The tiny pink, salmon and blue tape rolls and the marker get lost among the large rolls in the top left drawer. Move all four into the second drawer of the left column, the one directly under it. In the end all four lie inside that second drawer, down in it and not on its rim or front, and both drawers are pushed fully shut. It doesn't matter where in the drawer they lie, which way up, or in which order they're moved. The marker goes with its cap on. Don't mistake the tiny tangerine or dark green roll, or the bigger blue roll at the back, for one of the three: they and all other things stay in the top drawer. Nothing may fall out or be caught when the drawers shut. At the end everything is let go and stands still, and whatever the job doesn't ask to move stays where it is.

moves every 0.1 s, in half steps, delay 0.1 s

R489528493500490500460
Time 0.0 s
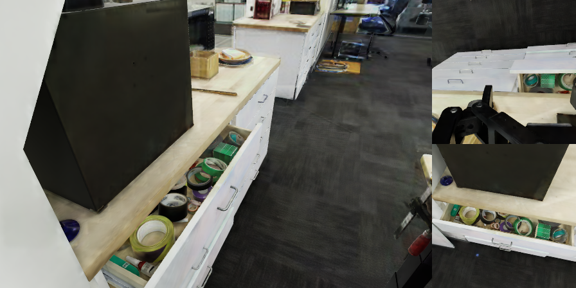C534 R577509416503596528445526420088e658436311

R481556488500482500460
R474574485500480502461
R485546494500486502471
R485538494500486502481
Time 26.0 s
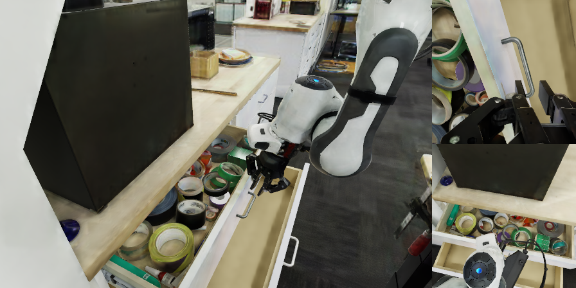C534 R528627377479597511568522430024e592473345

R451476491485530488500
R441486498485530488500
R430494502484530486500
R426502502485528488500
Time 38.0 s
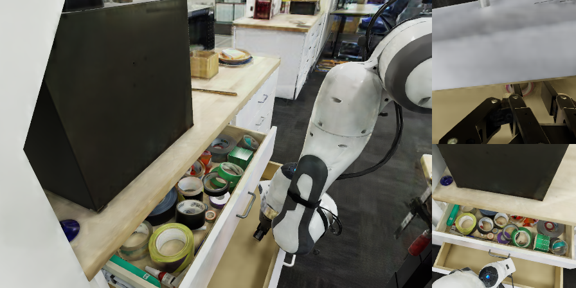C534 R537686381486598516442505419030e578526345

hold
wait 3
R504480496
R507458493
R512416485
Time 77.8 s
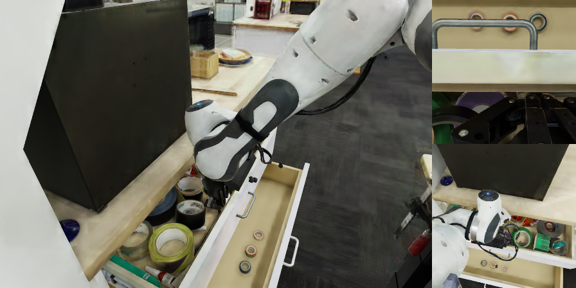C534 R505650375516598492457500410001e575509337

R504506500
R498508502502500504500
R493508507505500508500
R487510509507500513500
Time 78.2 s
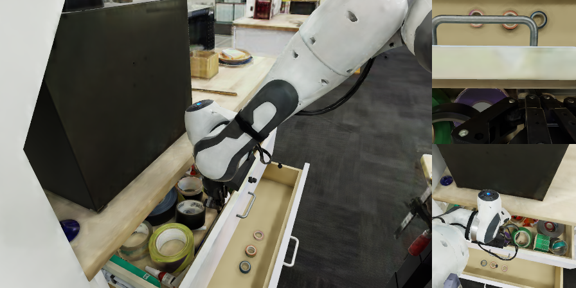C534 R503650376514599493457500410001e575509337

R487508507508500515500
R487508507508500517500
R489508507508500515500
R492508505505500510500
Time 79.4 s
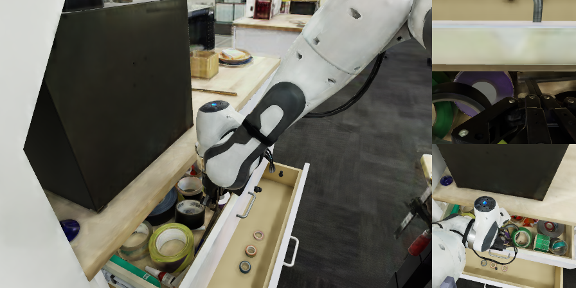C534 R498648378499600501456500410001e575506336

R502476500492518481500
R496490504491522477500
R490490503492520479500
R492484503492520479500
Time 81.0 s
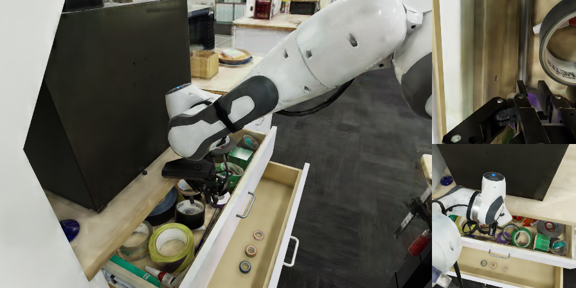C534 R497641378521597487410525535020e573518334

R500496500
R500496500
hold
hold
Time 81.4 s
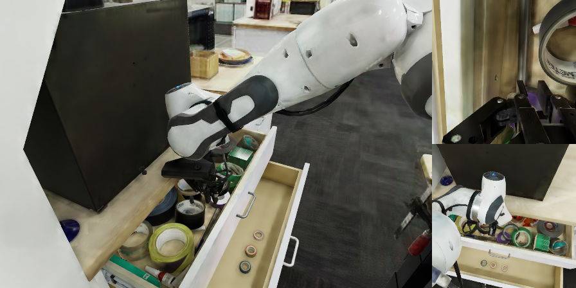C534 R497641378522597488410525535020e573518334

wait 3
R508522497
R513546493498500496500
R513556493498500496500
R506546495498500496500
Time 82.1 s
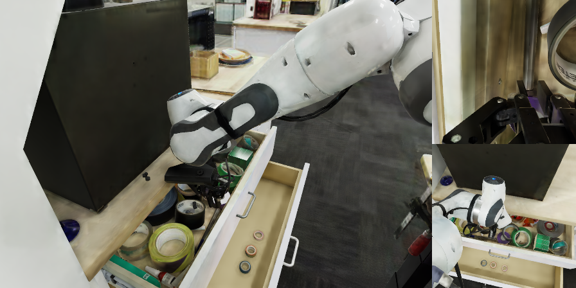C534 R500646377524596487410527535020e573520334

R502522498
R500516498
R500520498
R502522498
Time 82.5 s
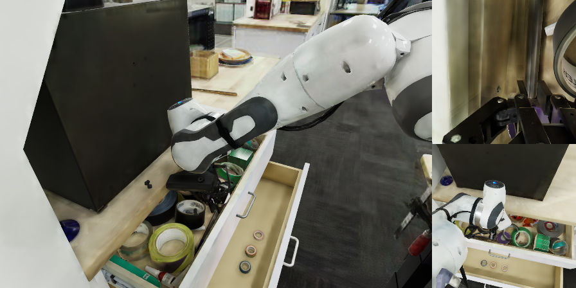C534 R500650377525596486411529535019e574526335

R502522496
R502520496
R499520494
R499518494
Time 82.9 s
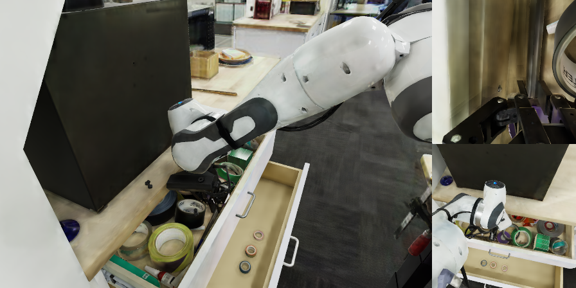C534 R501650378525596486411529535019e574527336

R499518494
R499520494
R499518494500500502481
R499518494500500502481
R501518494500500500484
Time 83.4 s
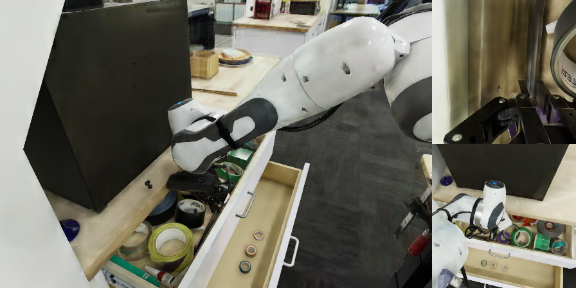C534 R501651378525596486411528535014e574527336

R501514494500500500490
R501514494500500502491
R501514494500500502491
R501514494500500502491
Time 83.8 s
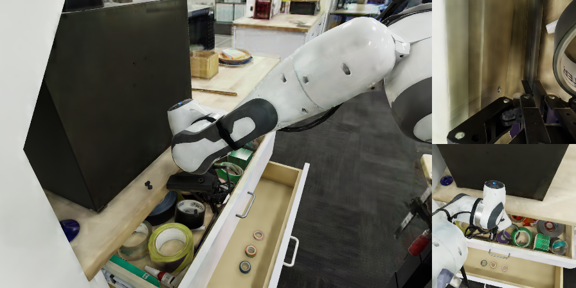C534 R501651377525596487411528535009e574527335

R501514494
R501514494
R501514494
R501514494
R501508494
R501504494
R502492496498498500491
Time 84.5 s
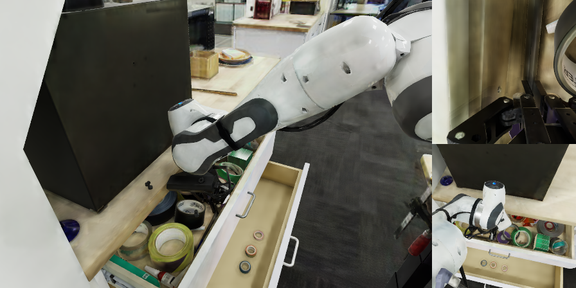C534 R501650377525596487410528535007e574525335

R502486496498496500495
R496456500500494500500
R494430503500492500500
R498408500
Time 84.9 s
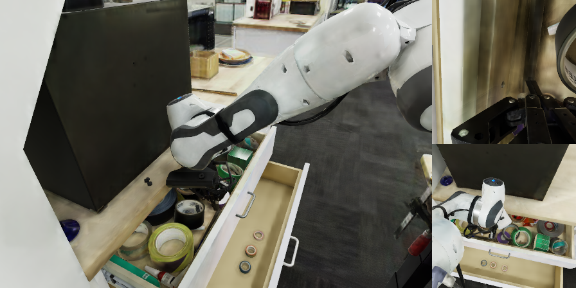C534 R500644377525596487409528531001e574520334

R502404500
R504404500
R504402500e511420495
R504444500e510452501
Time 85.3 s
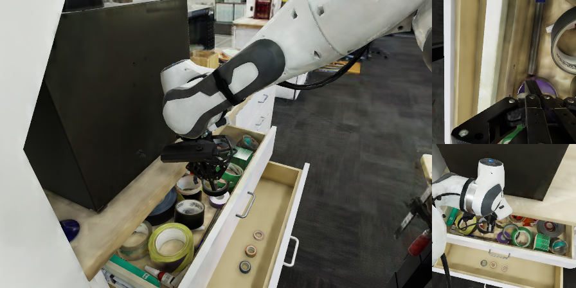C534 R499624377525596488409528530001e574505331

R504486500
R502518502
R498512500
R494496501
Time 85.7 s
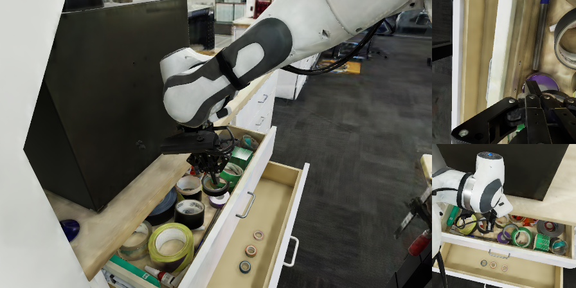C534 R500620377526596488409528530001e575500331

R496496500
hold
R500504502
hold
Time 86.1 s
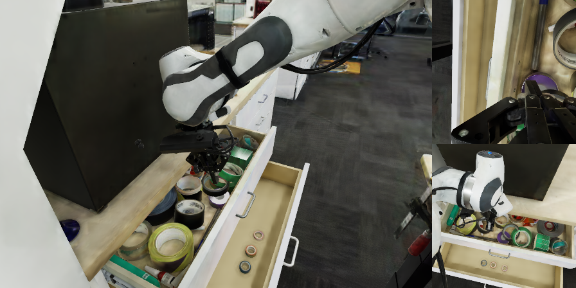C534 R500619377526596487409528530001e575500331

hold
hold
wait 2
R500500500489454505500
R500500500477408511500
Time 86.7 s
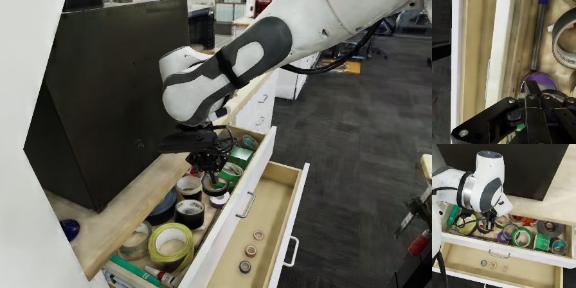C534 R500619377526596488407528523001e575500332

R500500502471396513500
R502498504469396515500
R504516500481428512500
R506534497493458509500
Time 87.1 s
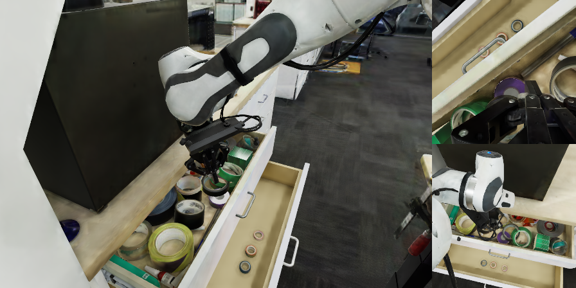C534 R500620378525596488415516451001e576499335

R508544495497468508500
R506542497495470509500
R506536503495470507500
R506538501495468507500
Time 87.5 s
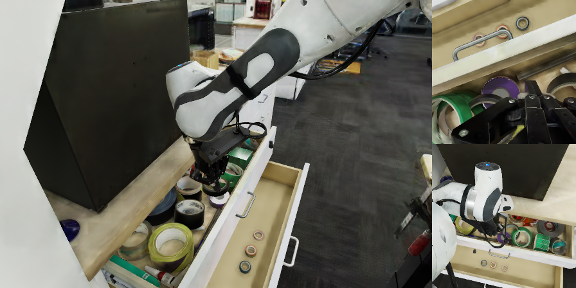C534 R501628377523597490429509430001e576500336

R504542498495468509500
R506540497495470509500
R508540501495470509500
R506538501495468509500
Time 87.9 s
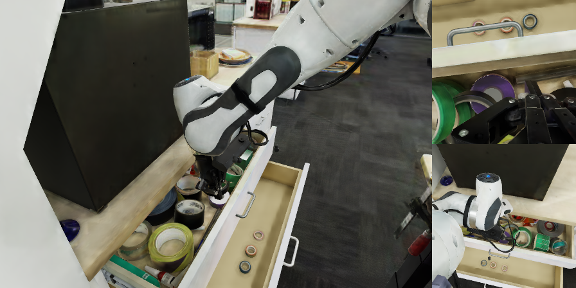C534 R502636377519598491447503415001e576502337

R504540500499482508500
R504536500503496506500
R502532498502500504500
R502522498
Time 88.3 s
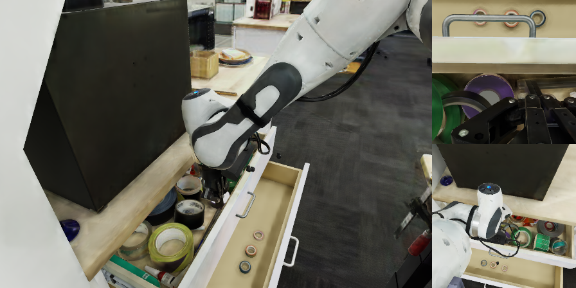C534 R503644377515599493457500410001e576505339

R500516500502500504500
R500514500
R502516498500500504500
R502514498
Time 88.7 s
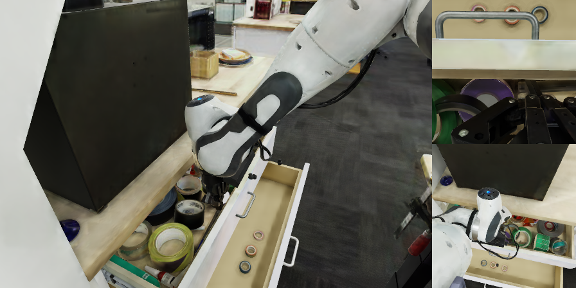C534 R503648377513599494457500410001e576507339

R502512500
R502512500
R500510500
R500508500
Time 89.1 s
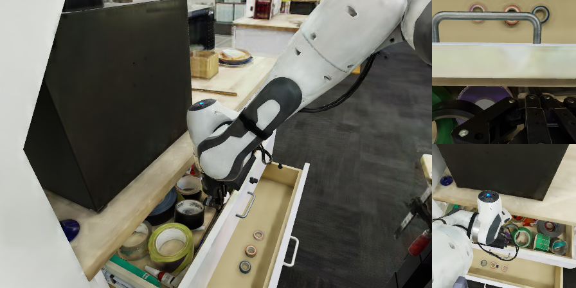C534 R503650377513599494457500410001e576508339

R502506500
R504506500
R504506500
R504506500
R504506500
R504506500
R504506500
R504506500
R504506500
R504506500
R502506500
R502506500
R502506500
R498506502502500504500
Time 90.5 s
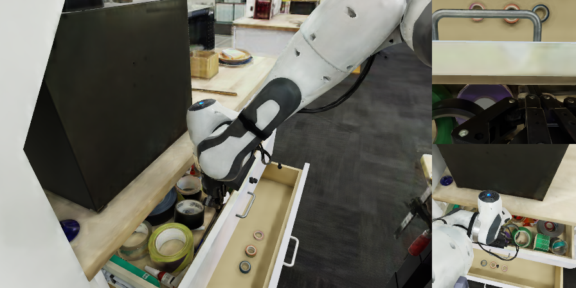C534 R503650377513599494457500410001e576508339

R494506503505500508500
R489508505507500513500
R489506505507500513500
R487506507505500513500
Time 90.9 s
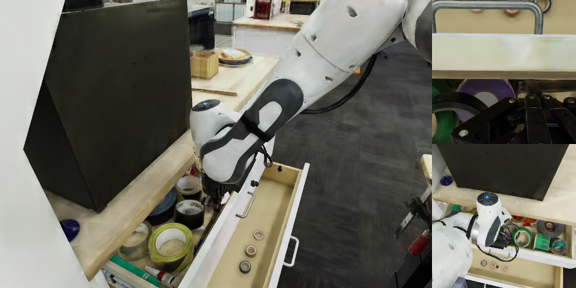C534 R500650378506600497457500410001e576507339

R490506505505500511500
R494506505505500510500
R500506502503500506500
R502506500
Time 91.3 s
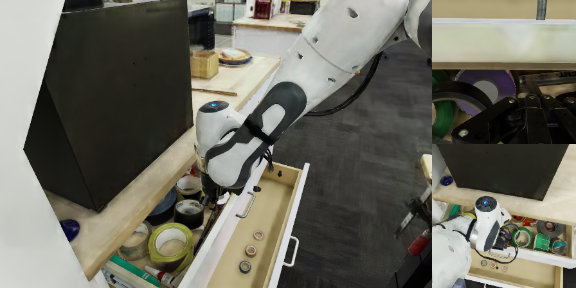C534 R498650379498600501457500410001e576507339

R502506500
R502500500
R502494500
R504474500
R502454500
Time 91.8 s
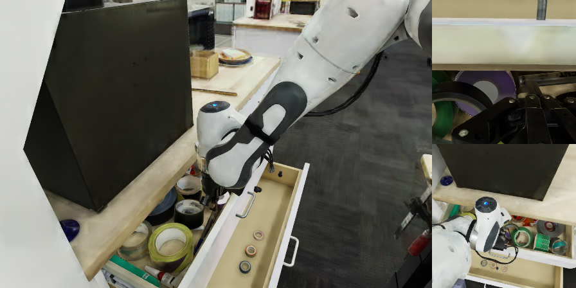C534 R498650379498600501457500410001e576506339

R500456502495510492500
R500474502490520483500
R497488506488522479500
R491486507488522483500
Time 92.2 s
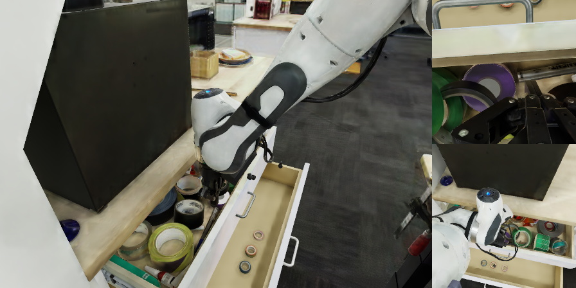C534 R498643379505600496448499414001e576503339

R495484507488522483500
R495484509488522481500
R494490505498560482519
R492494503512596485519
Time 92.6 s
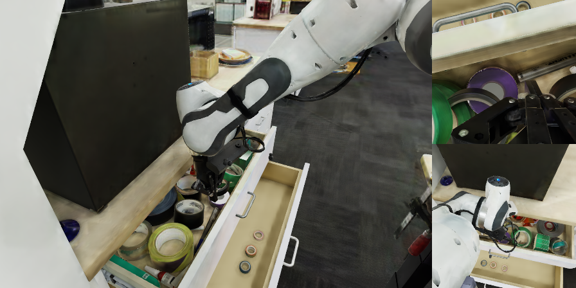C534 R498641380516598485430500429002e576511341

R498498498520604484516
R497496494520606482507
R498494500518606482500
R498494504518606484500
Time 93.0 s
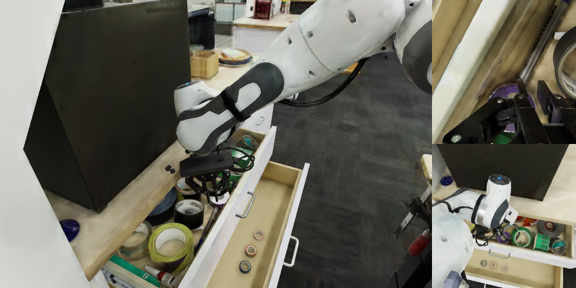C534 R498641380516598485401516501020e575513338

R498496500511560491500
R498496496504512498500
R500496500
R500494504
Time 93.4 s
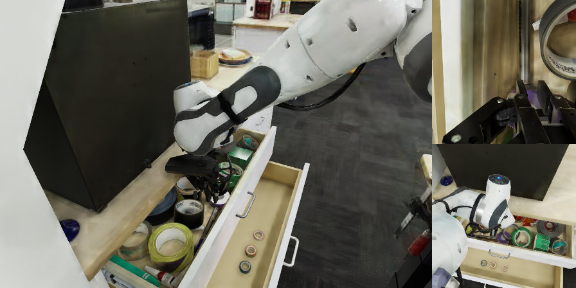C534 R497641380516598485409521537020e574514336

R498494500
R498494498
R500496500
hold
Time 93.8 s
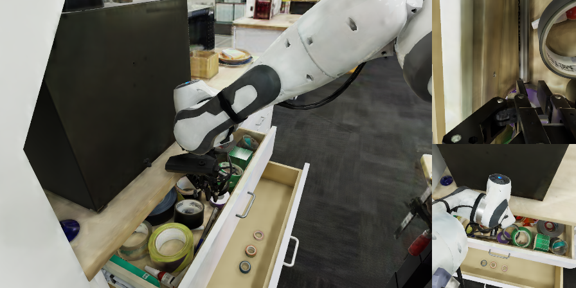C534 R497641380516598485409520537020e574514336

hold
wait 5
R502520498
R506536495500498500500
R504544496
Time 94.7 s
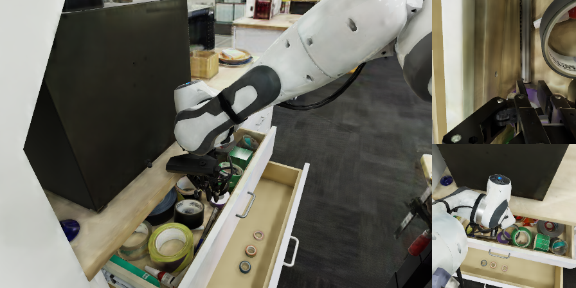C534 R498642380516598485409521536020e574515336

R500534496500498500500
R498520496
R500518498500498500500
R502516500
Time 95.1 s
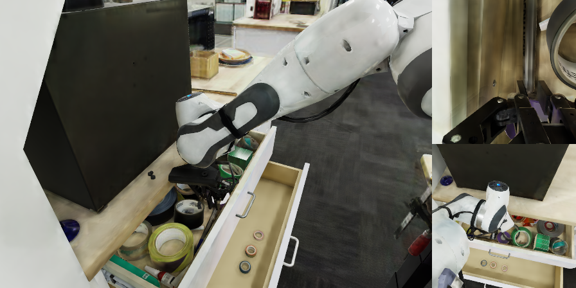C534 R499649379517597486409521535020e574519336

R500516500
R500514498
R498514498
R498516498
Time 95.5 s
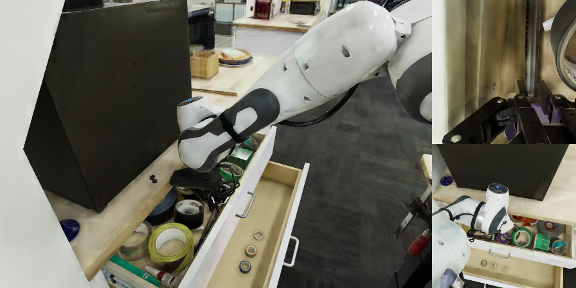C534 R500651379517597486409521534020e574521336

R498516500
R498512502
R498506502
R498504500
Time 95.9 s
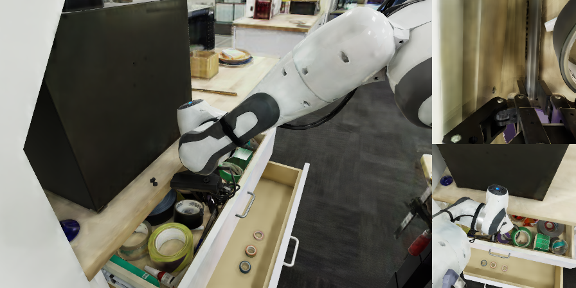C534 R500653378517597486408521534020e574522336

hold
hold
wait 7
R500502502500500500481
R500502502500500500481
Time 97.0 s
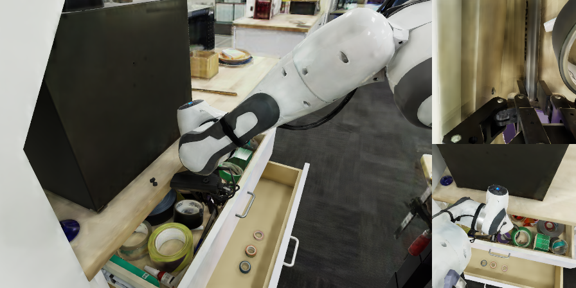C534 R499653378517598486408521534018e574523336

R502502500500500498484
R502502500500500498486
R502502500500500500486
R502502500500500500486
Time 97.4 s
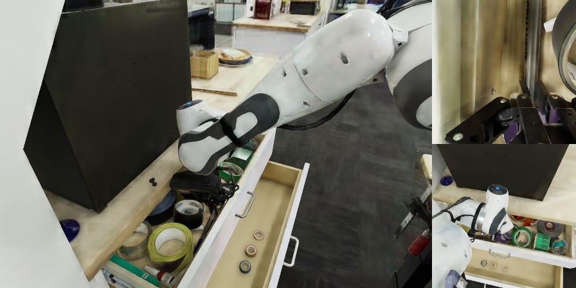C534 R499653378517597486409521534015e574523337

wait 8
R502496500
R502490500
R502480502500496500490
R500470500500492500490
R498444500500490500490
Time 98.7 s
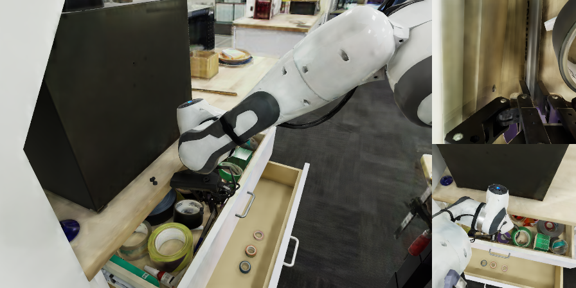C534 R499651379517598486408521533014e574521336

R498426500500490498490
R502404500500494498490
R506396497
R508394497
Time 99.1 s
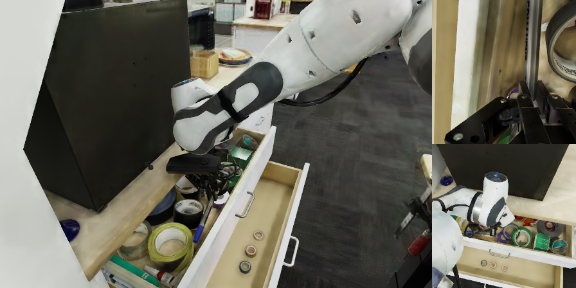C534 R498636379518598487406521528014e574510335

R508394497
R508438499
R508482497
R506510499
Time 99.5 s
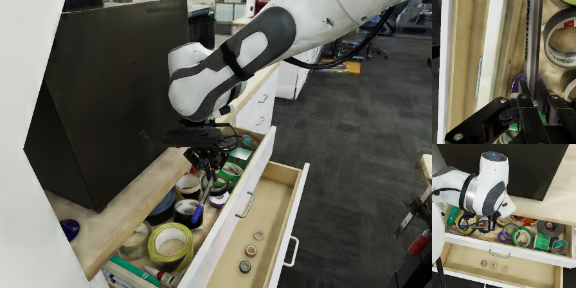C534 R498619379518598487406521528014e576497332

hold
R500488498
R504490498
R504498500
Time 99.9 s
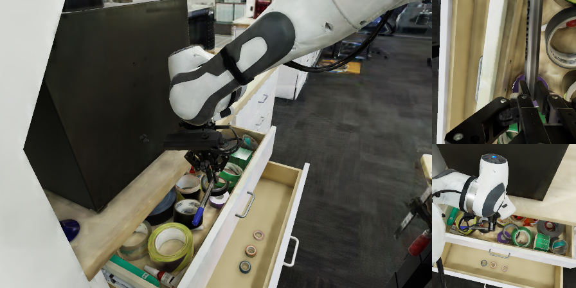C534 R498620379518598487406521528014e576497332

hold
hold
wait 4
R522496482503502506490
R546494463507504513490
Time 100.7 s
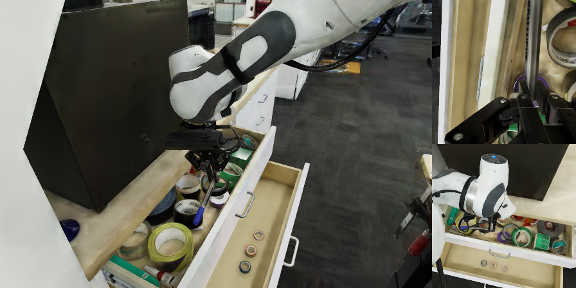C534 R499620379518598487406521528014e576495331

R563492451510504517490
R561494451510504517490
R556498460508506517490
R556498462508506517490
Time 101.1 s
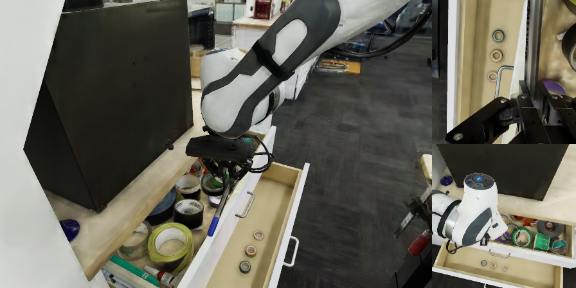C534 R510619370506600493406508532014e581479323

R554508456510504519490
R549520454510504519490
R546530459510506519490
R529544471510506517490
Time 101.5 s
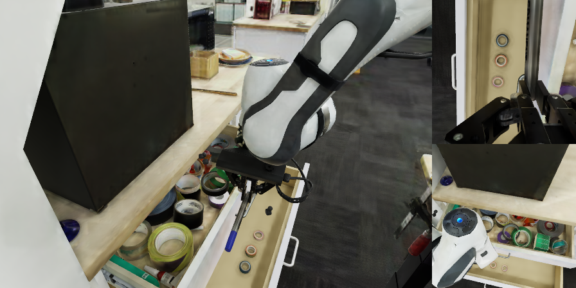C534 R521622362493600500407494536014e586471319

R512556479508504515490
R506568485505504513490
R501570490505504513490
R493566493505504513490
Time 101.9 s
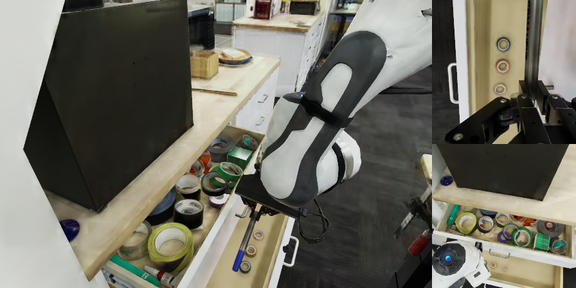C534 R526634357484598507410482539014e583477325

R489568491503504514490
R491572491505504511490
R489570493505502511490
R489568491505502511490
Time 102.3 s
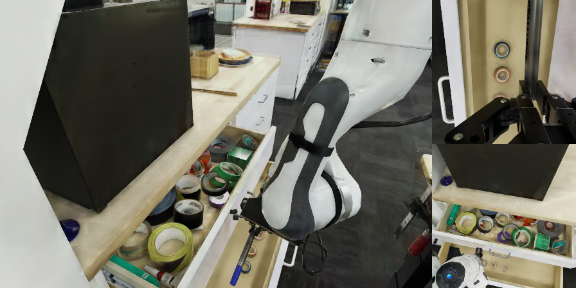C534 R526648356477597511412474540014e580491339

R479564496503502514490
R473564509503502512490
R471544509501502508490e494554505
R468516505
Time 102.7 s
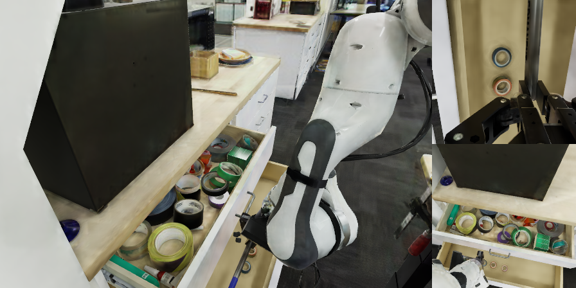C534 R524662357470594515415467540014e579507346

R468496503
R469492507
R475496511
R483498508
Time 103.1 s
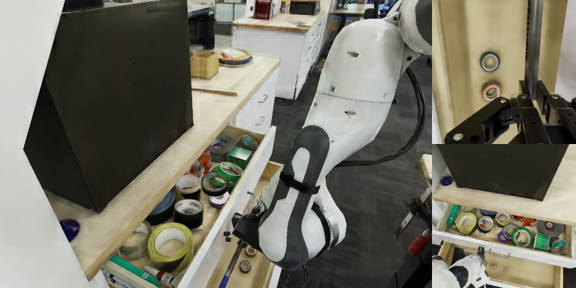C534 R518662358469594515415466541014e577509343

R480498504
R479498506
R471498509
R463496512
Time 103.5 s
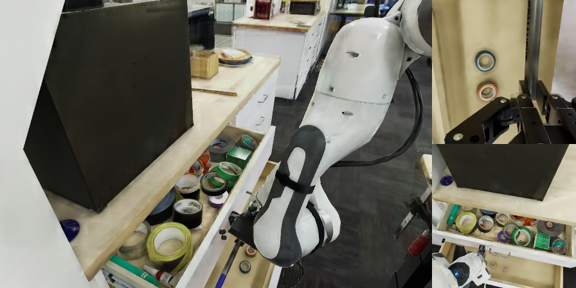C534 R516663360470594515415466541014e576509341

R459496514
R456498517
R454498517
R454498517
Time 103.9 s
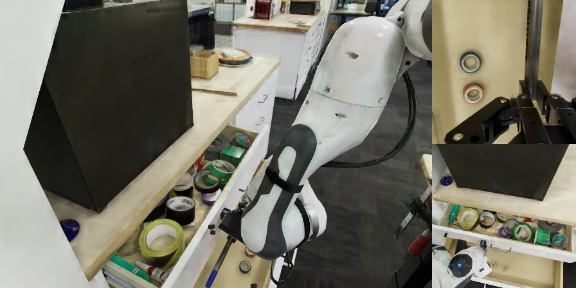C534 R510662362470594515415466540014e575510338

R456498517
R456498517
R456500517
R456500517
